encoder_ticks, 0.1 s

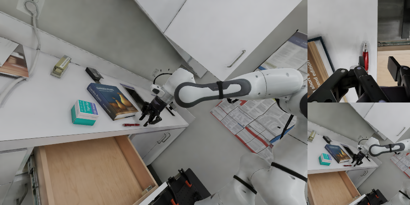R joints 32 10 -17 -130 4 140 -74, 519 137 47, 2 -1 -100, -100 9 -2, 43. Camera 244 689 356, 46 -84 -29, -59 -53 60
2407,2164,1860,569,2093,3645,1205,43

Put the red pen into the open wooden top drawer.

2406,2185,1870,604,2113,3623,1197,43
